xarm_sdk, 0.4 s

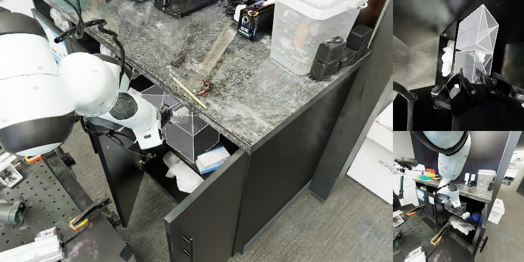R 673 88 191, 50 30 -81, 79 20 57, 44. Camera 261 -601 1028, 43 53 -73, 78 -62 0
arm.set_servo_cartesian([672.9, 87.8, 191.1, 144.7, -7.9, 110.0])
arm.set_gripper_position(425)

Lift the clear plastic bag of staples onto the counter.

arm.set_servo_cartesian([687.7, 86.6, 186.4, 143.1, -8.7, 107.4])
arm.set_gripper_position(426)
